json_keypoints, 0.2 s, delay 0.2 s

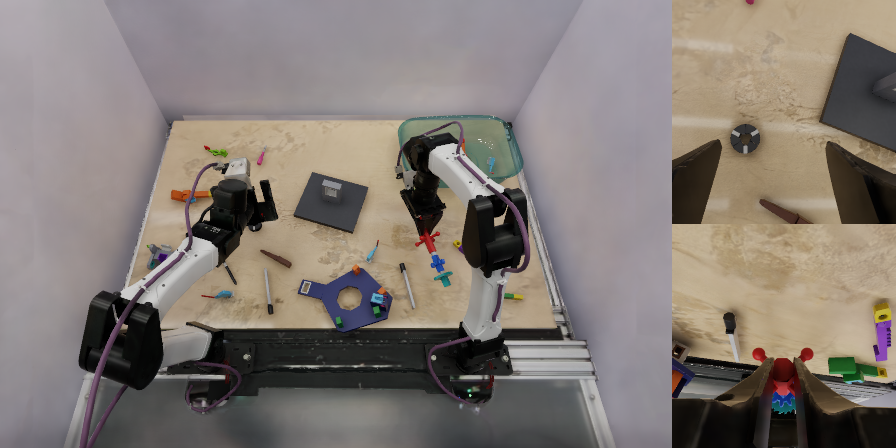R 305 -216 91, -16 -2 -99, 30 -95 -2, 18. L 353 218 134, 84 -5 -54, 4 -99 15, 86. Camera -155 12 954, 48 0 -87, 0 -100 0
{"right": {"points": [324.1, -213.2, 209.2, 299.4, -198.1, 91.3, 310.6, -234.2, 90.4]}, "left": {"points": [252.2, 223.1, 199.2, 355.4, 165.4, 142.4, 350.7, 269.8, 126.3]}}

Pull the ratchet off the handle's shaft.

{"right": {"points": [305.5, -235.1, 215.1, 286.0, -213.3, 98.3, 284.5, -233.2, 96.6]}, "left": {"points": [252.3, 223.0, 199.4, 355.5, 165.3, 142.7, 350.8, 269.8, 126.5]}}
